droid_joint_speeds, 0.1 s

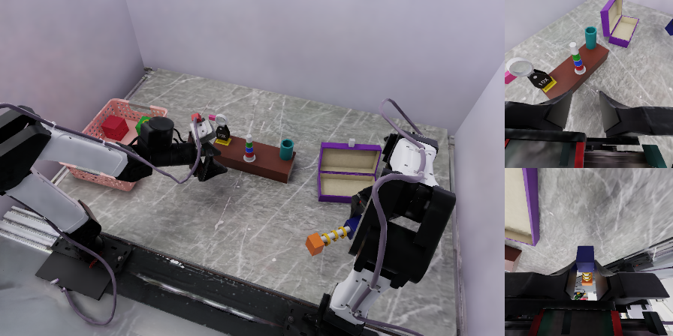R joints -8 93 68 -67 -1 39, 245 -316 92, -3 3 -100, -73 -68 0, 34. L joints -30 82 27 34 18 10, 309 72 105, 62 -72 -32, -76 -64 -5, 59. Camera -211 -204 799, 59 21 -78, 33 -95 -1

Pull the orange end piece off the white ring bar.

[-0.22, -0.42, -0.44, 0.04, 0.00, 0.77, 1.00, -0.73, 0.31, 0.90, -1.30, -0.18, 0.24, 0.33]
